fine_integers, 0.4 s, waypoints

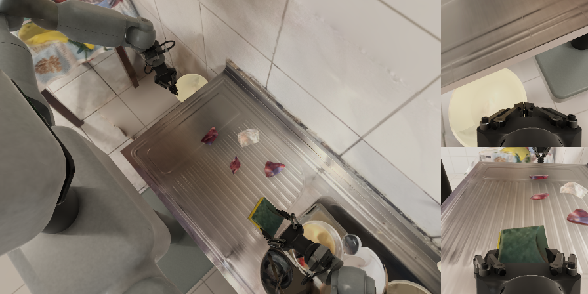R 318 -268 22, -4 80 -59, 100 7 2, 78. L 406 323 -48, 4 -44 -90, -93 30 -19, 4. Camera 160 -210 949, 21 24 -95, 74 -67 0
31805,-26750,2169,-15867,-17234,-8272,7755,40557,32297,-4755,16316,-23405,5779,368

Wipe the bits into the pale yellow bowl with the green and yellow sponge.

32302,-26601,2714,-15835,-17239,-8444,5986,40578,32269,-4736,16314,-23397,5808,0
